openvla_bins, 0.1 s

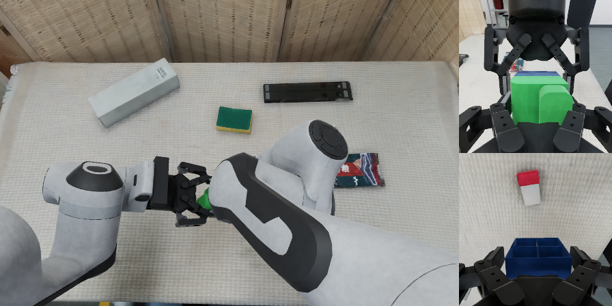R 9 104 730, -40 38 83, 4 92 -40, 85. L -26 97 709, 91 14 39, 3 92 -40, 59. Camera 857, -2 -39 -92

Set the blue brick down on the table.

128 128 128 129 127 129 135 128 128 128 128 128 128 59
